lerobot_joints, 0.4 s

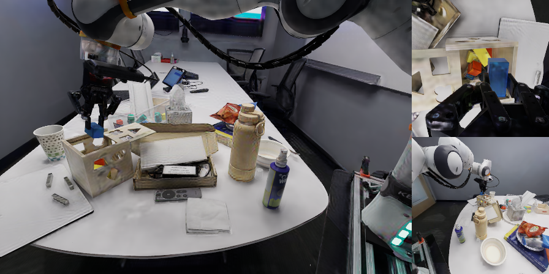R joints 16 53 2 -56 12 115 18, 755 291 200, 3 25 -97, 10 96 26, 28. Camera 195 554 443, 50 -74 -45, -82 -57 5
{"j1.pos": 16.1, "j2.pos": 52.5, "j3.pos": 2.2, "j4.pos": -56.2, "j5.pos": 12.2, "j6.pos": 115.1, "j7.pos": 18.2, "grip.pos": 33}

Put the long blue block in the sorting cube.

{"j1.pos": 20.4, "j2.pos": 56.9, "j3.pos": 0.5, "j4.pos": -54.9, "j5.pos": 6.0, "j6.pos": 119.4, "j7.pos": 20.8, "grip.pos": 0}
